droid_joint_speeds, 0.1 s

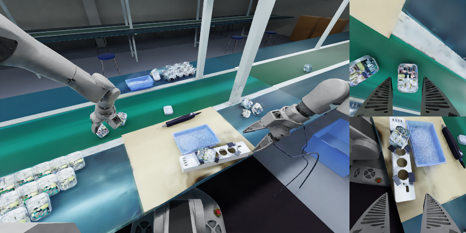R joints -71 -78 -7 -102 6 1 70, 314 -337 102, 18 37 -91, 96 12 24, 91. L joints -39 34 154 -94 -7 30 -45, 445 427 66, 26 45 -85, -86 50 0, 78. Base. Camera -108 23 631, 75 -1 -66, -1 -100 0

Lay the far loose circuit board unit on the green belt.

[0.00, 0.00, 0.00, 0.00, 0.00, 0.00, 0.00, 0.24, -0.43, 0.05, 0.05, -0.37, -0.02, 0.05, -0.20, 0.33, 0.000, 0.000, 0.00]
